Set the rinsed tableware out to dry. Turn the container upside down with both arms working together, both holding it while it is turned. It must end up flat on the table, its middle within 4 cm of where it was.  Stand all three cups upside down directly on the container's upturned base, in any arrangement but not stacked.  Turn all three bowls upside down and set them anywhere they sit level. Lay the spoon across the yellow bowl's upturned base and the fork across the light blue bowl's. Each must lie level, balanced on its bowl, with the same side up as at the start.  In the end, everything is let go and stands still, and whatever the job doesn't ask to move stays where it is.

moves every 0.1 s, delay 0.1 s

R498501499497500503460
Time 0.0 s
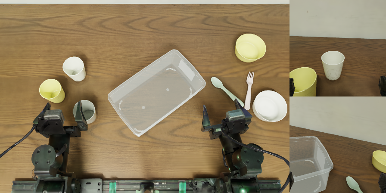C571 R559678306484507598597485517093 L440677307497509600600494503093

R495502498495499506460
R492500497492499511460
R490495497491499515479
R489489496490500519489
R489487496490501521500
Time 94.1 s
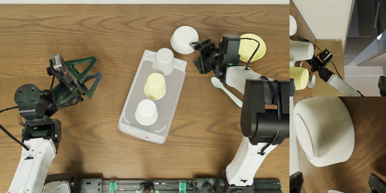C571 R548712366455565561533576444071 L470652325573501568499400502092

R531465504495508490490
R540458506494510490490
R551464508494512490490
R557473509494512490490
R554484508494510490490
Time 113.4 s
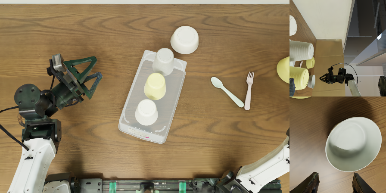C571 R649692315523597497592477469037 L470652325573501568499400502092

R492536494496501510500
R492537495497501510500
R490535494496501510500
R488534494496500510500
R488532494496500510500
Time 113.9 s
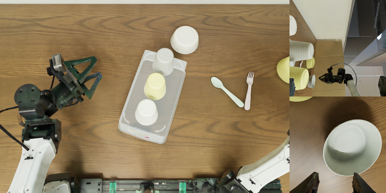C571 R650694315523597498592478468037 L470652325573501568499400502092

R488531494496500510500
R488530494496500510500
R488530495496500510500
R490526496496500508500
R493515497498500505500
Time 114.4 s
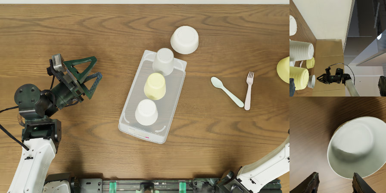C571 R648700314518598496593482468037 L470652325573501568499400502092

R497505499
hold
hold
hold
R501507500
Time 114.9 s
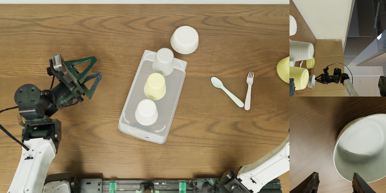C571 R647703314514599495594485469037 L470652325573501568499400502092

R502516500
R503526499
R503532498
R502532497
R501528497
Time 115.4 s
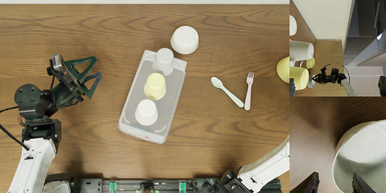C571 R648710314515599496593484468037 L470652325573501568499400502092

R501520498
R502515499
R502510500499499500495
R501506500499499500495
R500504500499499500490
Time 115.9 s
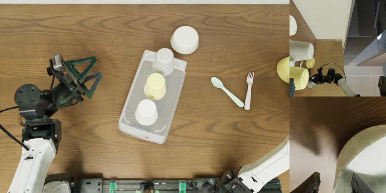C571 R648717313514599495593485467034 L470652325573501568499400502092

R501502500499499500490
R501502500499499500493
R501502500
hold
hold
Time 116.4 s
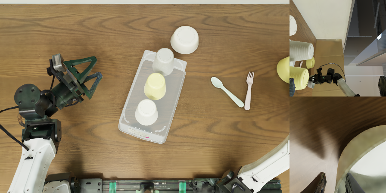C571 R648718313514599494593485467023 L470652325573501568499400502092

hold
R501499501500499499495
R501499501501499499495
R501499501501499499490
R500499501500500500491
R499499500500500500493
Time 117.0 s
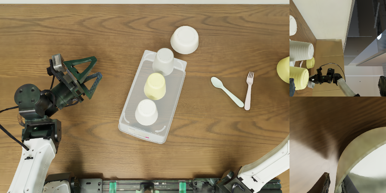C571 R649718313514599495594485468013 L470652325573501568499400502092

R500499500500500500495
R500499500500500500495
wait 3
R500499500500500500505
hold
R499487502501501501500
R498476503502501502500
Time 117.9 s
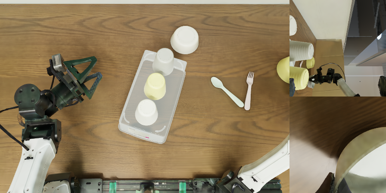C571 R648718313514599495594485469005 L470652325573501568499400502092

R496463508507503506500
R496454516514505509500
R493449522519508512500
R488447527521509514500
R481448533522510515500
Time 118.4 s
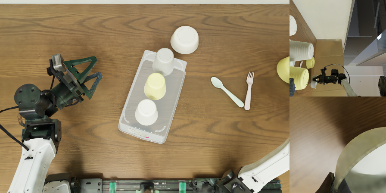C571 R645707314500600500594500465005 L470652325573501568499400502092

R476451538523510516500
R472459539522511517500
R468464540521510518500
R474472532517508514500
R471474534516508515500
